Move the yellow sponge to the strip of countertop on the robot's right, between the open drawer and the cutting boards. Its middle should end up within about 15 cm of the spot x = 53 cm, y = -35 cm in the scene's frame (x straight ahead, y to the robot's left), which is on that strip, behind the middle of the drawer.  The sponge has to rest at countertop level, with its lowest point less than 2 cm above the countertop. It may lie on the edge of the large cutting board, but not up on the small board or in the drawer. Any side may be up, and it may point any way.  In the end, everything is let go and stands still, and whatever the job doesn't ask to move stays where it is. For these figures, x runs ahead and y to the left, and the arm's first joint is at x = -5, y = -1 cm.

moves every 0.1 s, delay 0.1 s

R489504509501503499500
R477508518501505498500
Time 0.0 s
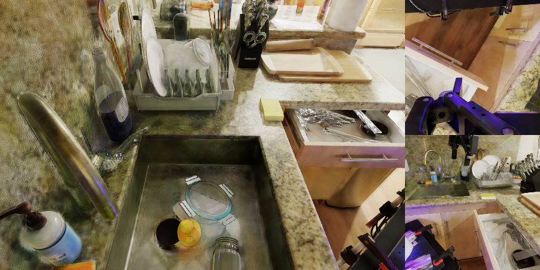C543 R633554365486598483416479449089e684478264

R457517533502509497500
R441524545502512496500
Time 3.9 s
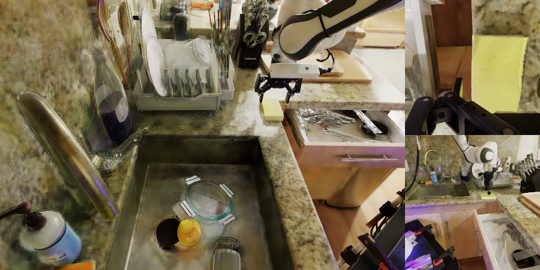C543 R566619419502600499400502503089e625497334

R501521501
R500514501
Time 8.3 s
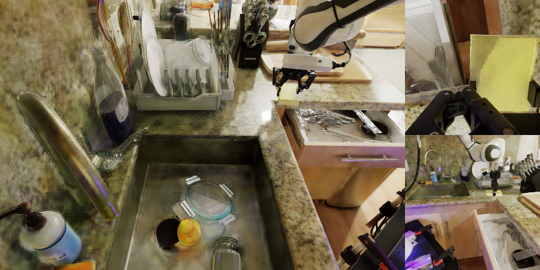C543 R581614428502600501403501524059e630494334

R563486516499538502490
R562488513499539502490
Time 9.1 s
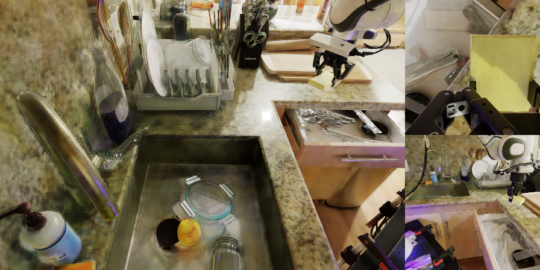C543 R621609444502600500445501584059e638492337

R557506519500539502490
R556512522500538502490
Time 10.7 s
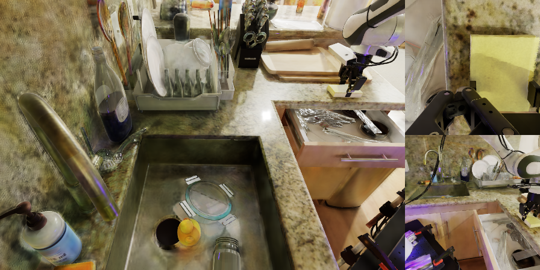C543 R648625453502600498498502600059e641503349

R499502502502503502490
R500502501
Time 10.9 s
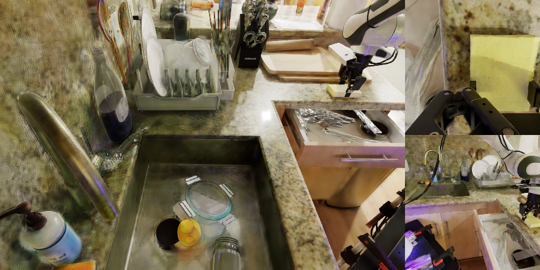C543 R648626454501600499499501600059e641504349

hold
hold
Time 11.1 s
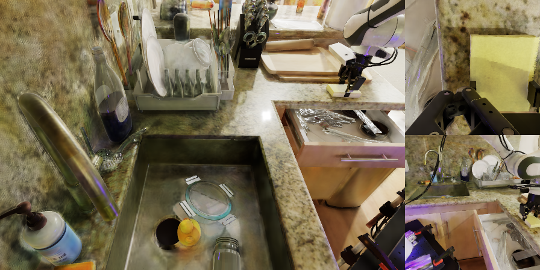C543 R648626454500600500500500600059e642504350

R499500498
R499500497
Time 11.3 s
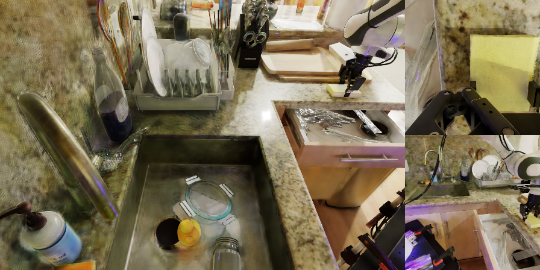C543 R648626454500600500501500600059e642504350

R500500497
R500500497
R500499497
R500499498
R500499498
R500498498500499500531
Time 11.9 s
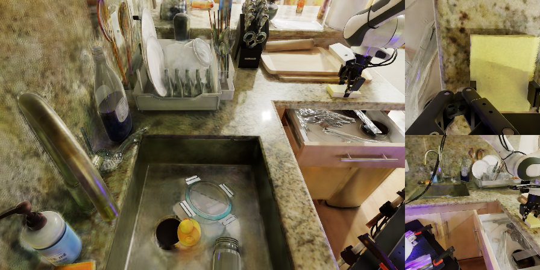C543 R648626454500600500501500600059e642504350

R500498498500499500531
R500498498500499500531
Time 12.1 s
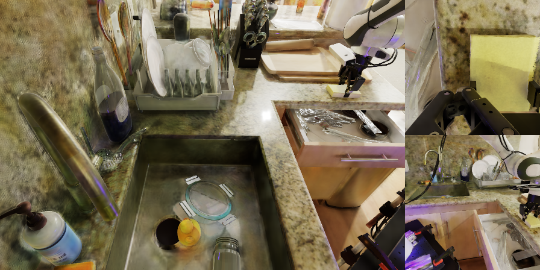C543 R648627454500600500501500600063e642504350

R500497499500499500522
R500488499500499500513
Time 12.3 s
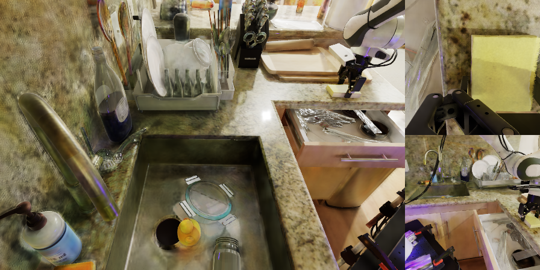C543 R648627454500600500501500600081e642503350

R500479500
R501463499
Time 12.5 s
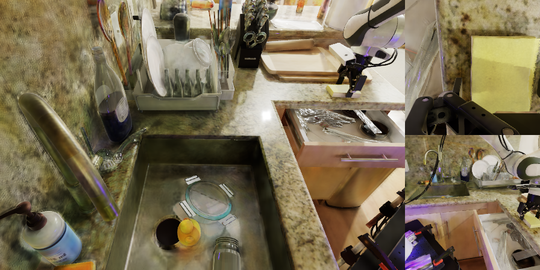C543 R647626454500600500501500600090e642503349

R503450497
R504442495
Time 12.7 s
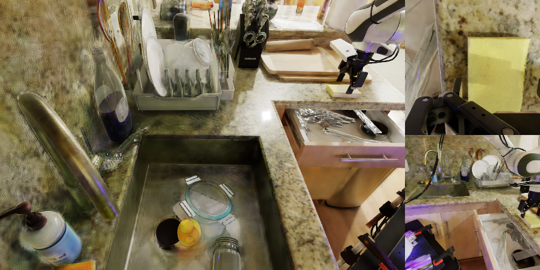C543 R647621455499600502501498600090e642501348

R505437494497500498500
R505455494497500498500
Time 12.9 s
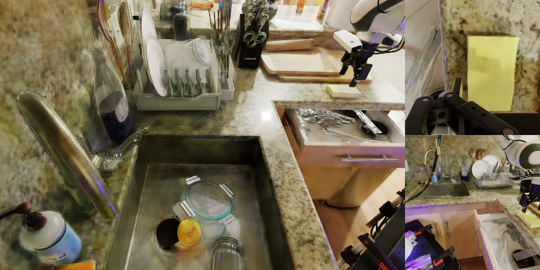C543 R647610455498600502500498600090e644497344

R505474495497500497500
R506491497497500496500
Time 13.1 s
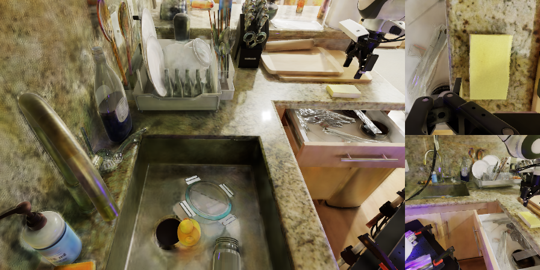C543 R646605455497600502500498600090e644494342

R507501497497501496500
R507503498497501496500
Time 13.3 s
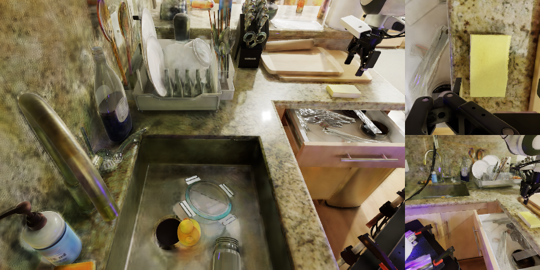C543 R646603454496600502500498600090e645494341

R507502498497501496500
R506502500498500496500
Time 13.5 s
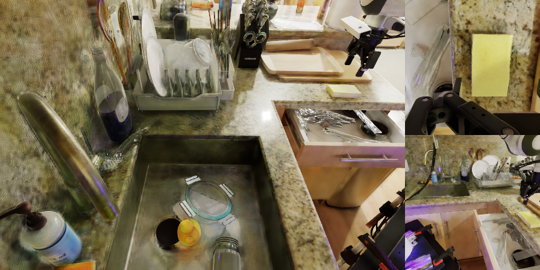C543 R647603454497600501500499600090e645494341

R504501502499500497500
R502501504
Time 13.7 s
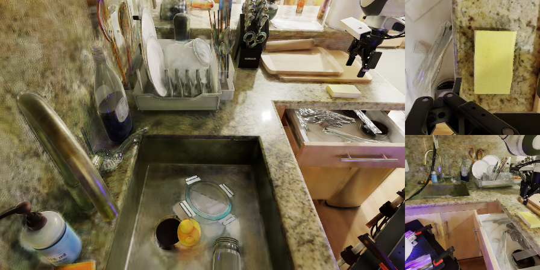C543 R648604453500600500500500600090e644494341

R500500504
R500499504
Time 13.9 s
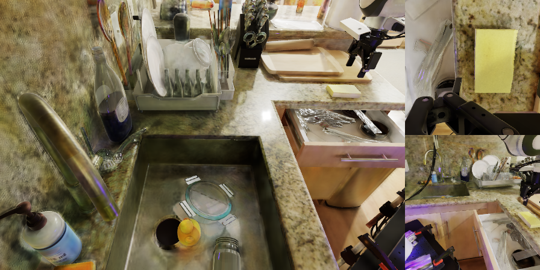C543 R648604453500600500500500600090e644494341

R500499503
R500499502
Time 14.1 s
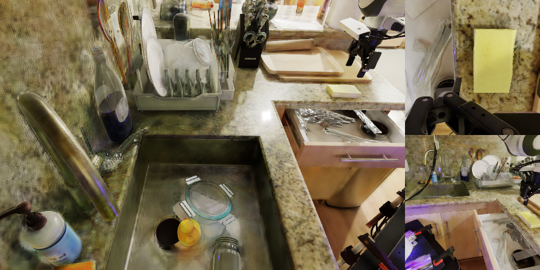C543 R648604453500600500500500600090e644494342

hold
hold
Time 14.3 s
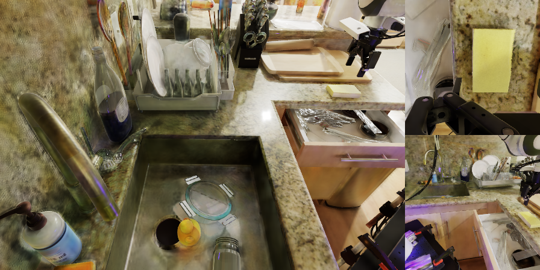C543 R648604454501600500500500600090e644494342

hold
hold
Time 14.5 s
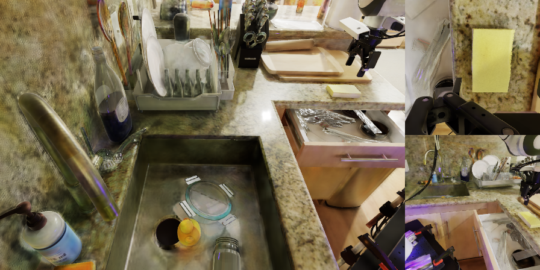C543 R648604454501600500500500600090e644495342

hold
hold
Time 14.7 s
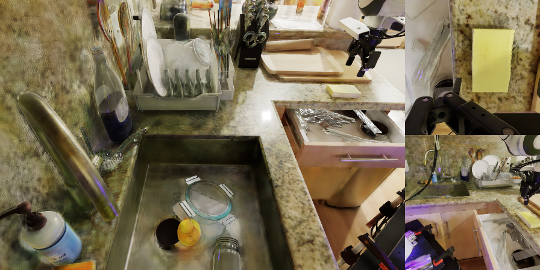C543 R648604454501600500500500600090e644495342

hold
hold
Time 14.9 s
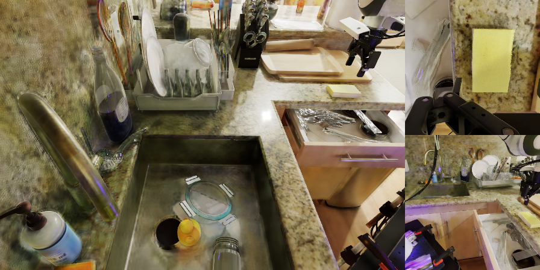C543 R648604454501600500500500600090e644495342

hold
hold
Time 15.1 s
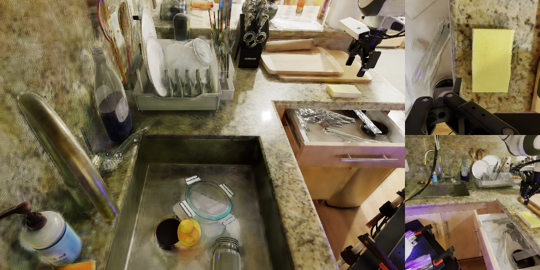C543 R648604454501600500500500600090e644495342

hold
hold
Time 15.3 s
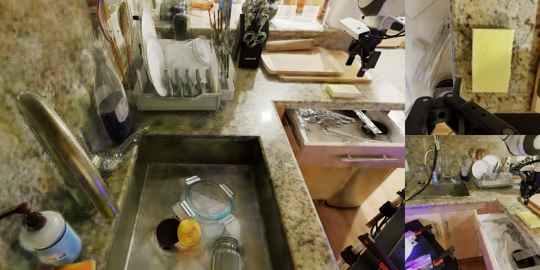C543 R648604454501600500500500600090e644495342

hold
hold
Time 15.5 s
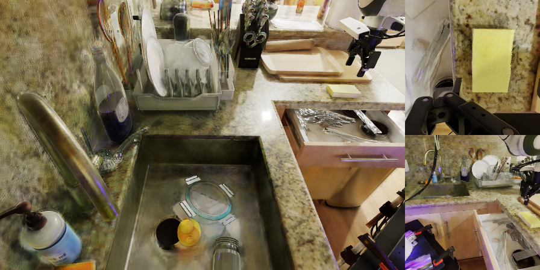C543 R648604454501600500500500600090e644495342

done
